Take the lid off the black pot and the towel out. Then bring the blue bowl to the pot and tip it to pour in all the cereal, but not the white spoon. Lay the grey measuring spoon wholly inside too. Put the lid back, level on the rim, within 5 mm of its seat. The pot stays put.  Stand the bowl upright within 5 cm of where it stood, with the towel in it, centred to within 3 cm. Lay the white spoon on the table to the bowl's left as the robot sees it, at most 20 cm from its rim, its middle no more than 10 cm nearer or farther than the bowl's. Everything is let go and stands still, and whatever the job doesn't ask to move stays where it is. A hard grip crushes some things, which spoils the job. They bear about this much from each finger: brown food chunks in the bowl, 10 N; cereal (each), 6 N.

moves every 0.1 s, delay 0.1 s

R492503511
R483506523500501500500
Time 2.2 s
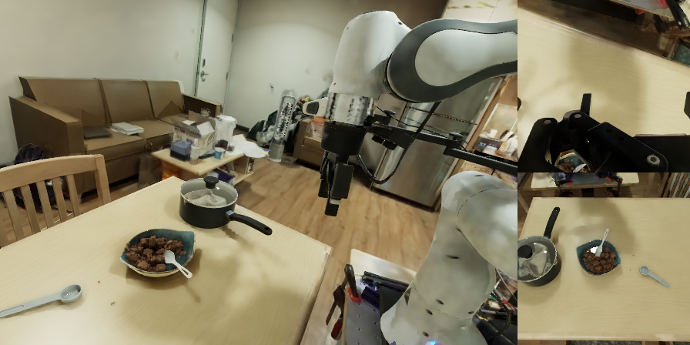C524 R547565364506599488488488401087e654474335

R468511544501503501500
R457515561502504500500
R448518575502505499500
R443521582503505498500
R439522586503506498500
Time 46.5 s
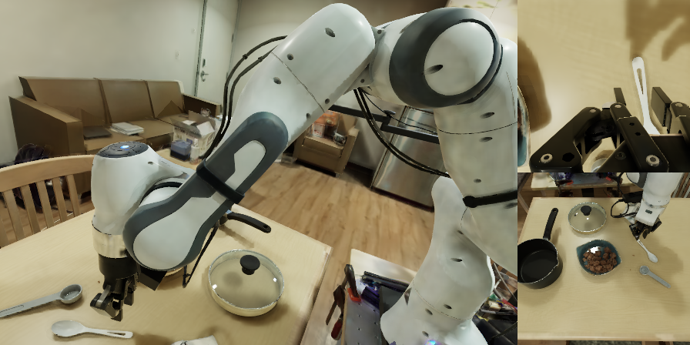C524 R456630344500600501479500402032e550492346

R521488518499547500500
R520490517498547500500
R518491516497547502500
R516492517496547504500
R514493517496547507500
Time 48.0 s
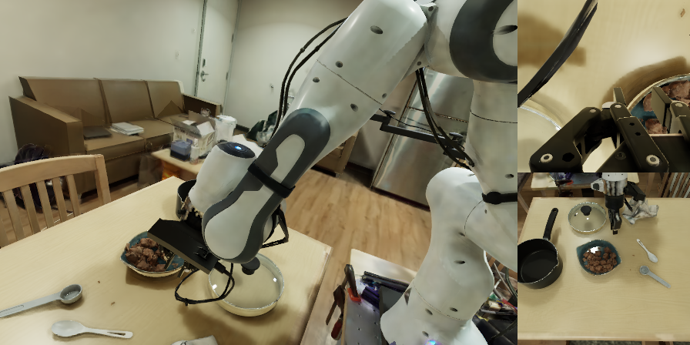C524 R473625368473596508407472523032e562480342

R525500541505509519500
R521502540504506516500
R516505537503503513500
R508508527502502510500
R501511517501502508500
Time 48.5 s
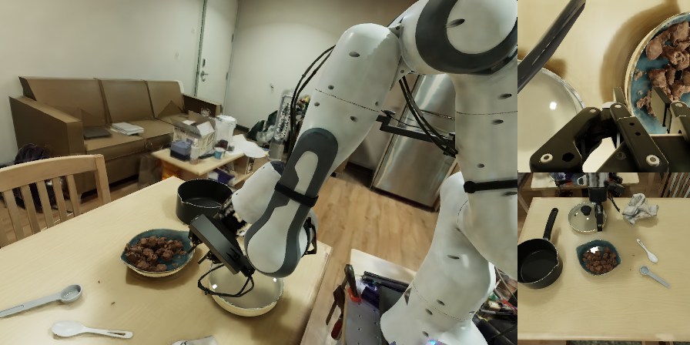C524 R484625383454587519419450530032e561482357

R496510508500502505500
R494508502499502504500
R493505500499502503500
R492503500499502503500
R492502502
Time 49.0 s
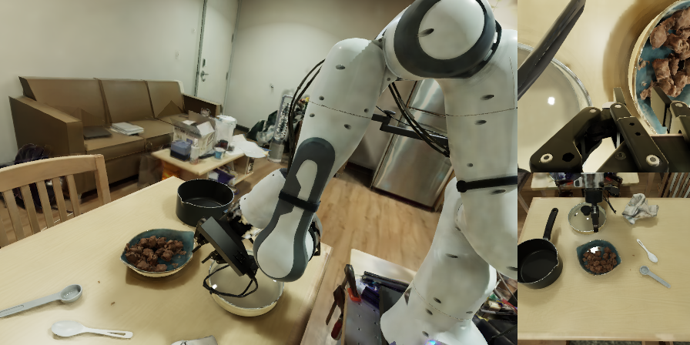C524 R485627385451585520421447530032e559484362

R493502503
R494503503
R495503503
R496503502
R497502500
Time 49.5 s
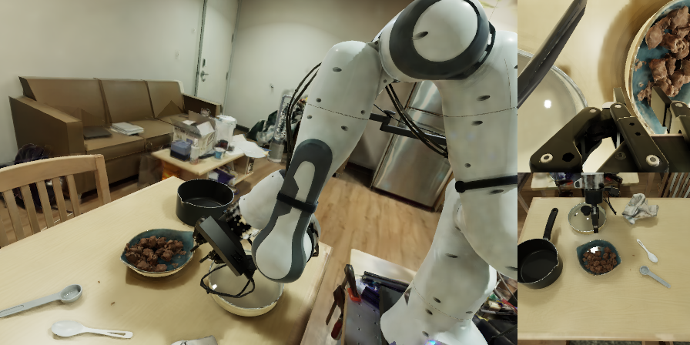C524 R484627386449584520422445531032e559485362

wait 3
R501498500
R501498500
R501498500
R501498500
R501498500
R501498500
R501498500
R501498500
R501498500
R501498500
R502498500
R502499500
R502499500
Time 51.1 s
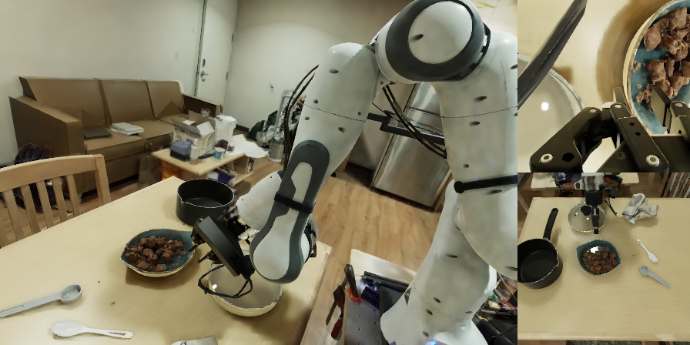C524 R483628386449583520423445532032e558486363

R502500500
R502500500
R497507499
R492514499
R488520500
R485525501
R483528504
R483528506
R484526507
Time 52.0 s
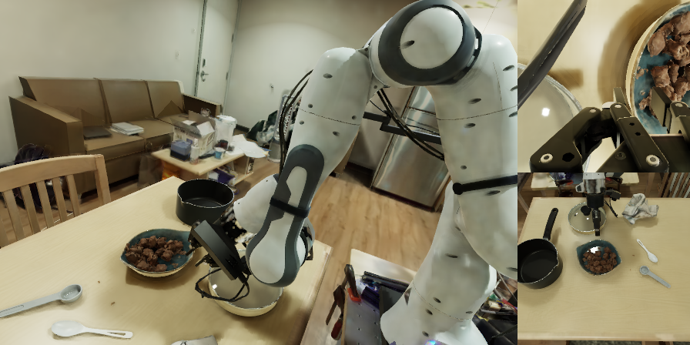C524 R481631385449584519422446532032e556488363

R485523506
R486520505
R487518505
R489517505
R490516505e486516497
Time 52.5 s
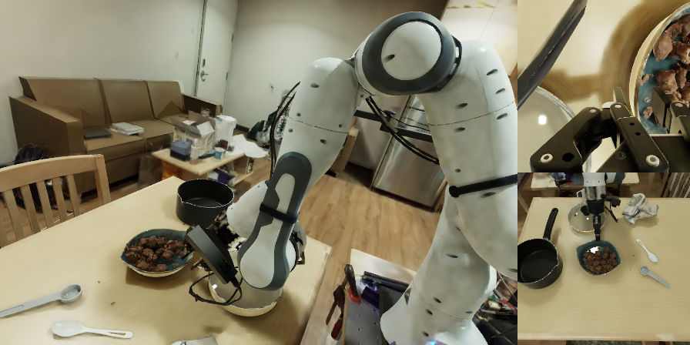C524 R478635386450584519422446532032e552493364

R491514504e488514496
R492512503
R492511501
R493510501
R493510501
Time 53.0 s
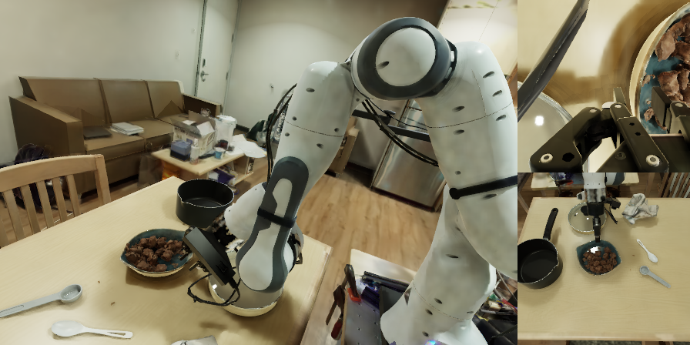C524 R478637387450584520422446531032e551494363

R494510502
R495509502
R496507501
R497504501
hold
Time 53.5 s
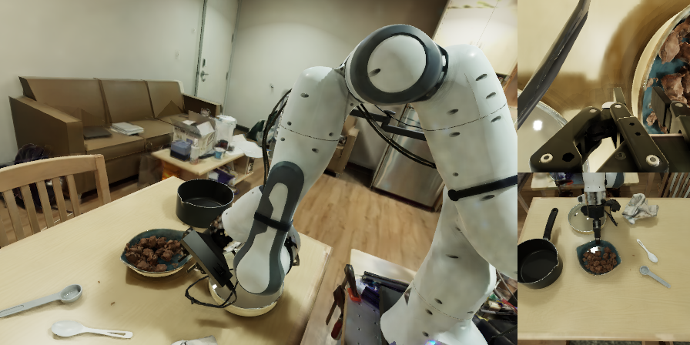C524 R476639387449584520422446532032e549496364

hold
R501497500
R501497500
R502497499
R502498499
R502498499
R502498499
R502498499
R502498499
R502498499
R502498499
R502498500
R502498500
hold
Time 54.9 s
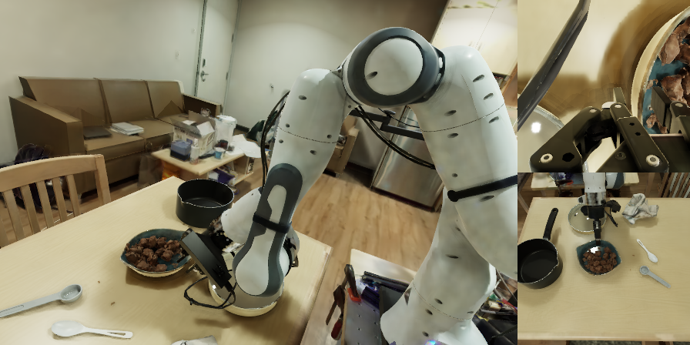C524 R476639387449584520423445531032e549497364

hold
hold
hold
hold
R499501500500500499468
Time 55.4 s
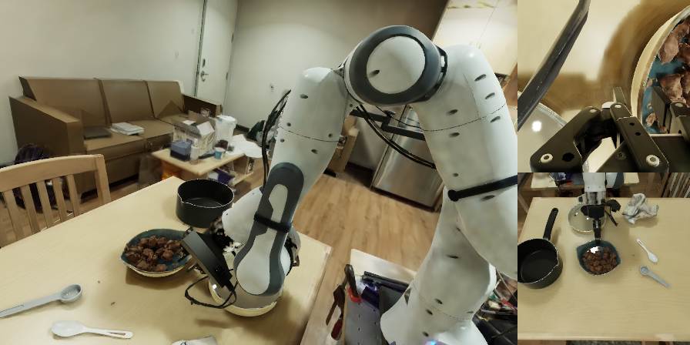C524 R476639387449584520423445531032e549497364

R499501500500500499468
R499501500500500499471
R499501500500500499480
R499501500500500499489
R499501500500500499495
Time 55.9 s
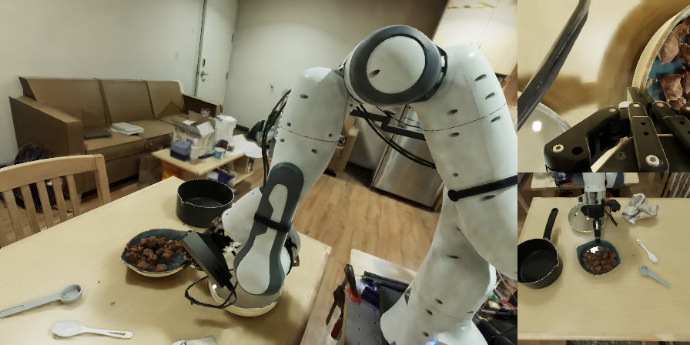C524 R476639387449584520422445531005e549497364

R499501500500500500495
R499501500500500500495
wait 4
R499493500
R499484500
R499476501500498500495
R500468501500496500495
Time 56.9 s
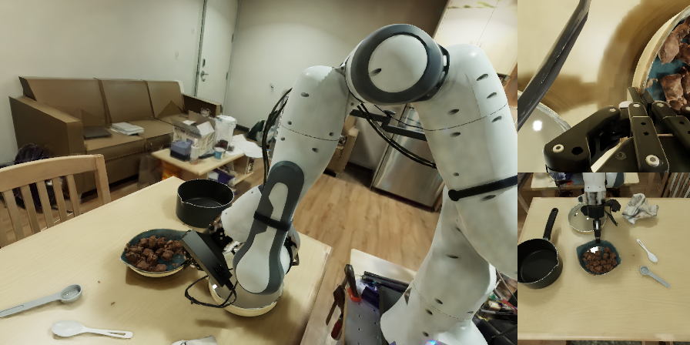C524 R476639387450584520422446532005e550495364

R501456506501492501495
R502446511502488502495
R505438521502483503495
R508435530502479503495
R511440535502478503495
